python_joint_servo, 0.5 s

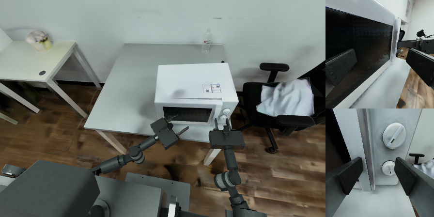R joints 88 -75 67 106 -37 -25 -129, 563 -379 888, 98 13 -13, 13 -99 0, 53. L joints -91 -115 148 -71 90 12 -77, 519 -159 903, 67 -74 1, -74 -67 0, 86. Torso joints 503. Base. Camera 129 -187 1642, 53 17 -83, 18 -98 -9
right.servo_j([1.537, -1.301, 1.169, 1.855, -0.649, -0.428, -2.254])
right.gripper.move(0.053)
left.servo_j([-1.582, -2.002, 2.583, -1.248, 1.564, 0.214, -1.344])
left.gripper.move(0.086)
torso.move(0.503)
base.move(0.000, 0.000, 0.000)

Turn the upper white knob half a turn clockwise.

right.servo_j([1.520, -1.258, 1.204, 1.876, -0.621, -0.394, -2.246])
right.gripper.move(0.051)
base.move(0.000, 0.000, 0.002)
